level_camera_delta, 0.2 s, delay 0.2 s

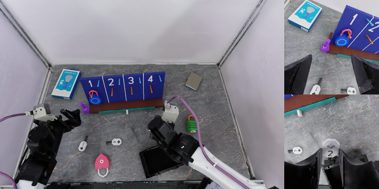R 79 720 205, -10 73 68, 98 20 -8, 35. L -311 660 250, -9 29 95, 93 -32 19, 85. Camera 877, 1 88 47, 100 -1 0

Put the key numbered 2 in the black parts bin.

R545524396451541493465 L500500500
